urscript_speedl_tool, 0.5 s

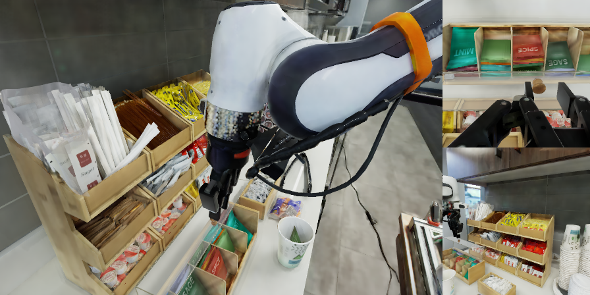R 5 331 359, -9 100 1, -44 -3 -90, 34. Camera 571, 1 48 88, 100 -3 0

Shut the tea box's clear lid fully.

speedl(in_tool([-0.009, 0.001, 0.029, 0.00, 0.14, -0.01]), a=5)
rq_move(158)
